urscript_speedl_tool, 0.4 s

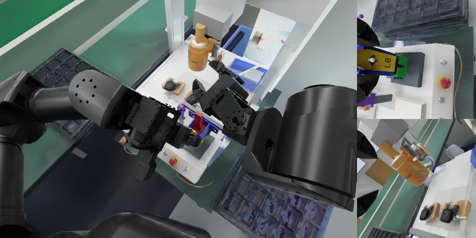R 70 379 312, -20 44 87, -64 62 -46, 46. L 34 522 198, 41 88 23, -78 21 59, 45. Camera 711, 0 90 44, 100 0 0

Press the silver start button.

speedl(in_tool([0.000, 0.000, 0.000, 0.00, 0.00, 0.00]), a=5) # right
rq_move(126) # right
speedl(in_tool([0.001, 0.001, -0.044, 0.00, 0.00, 0.00]), a=5) # left
rq_move(130) # left
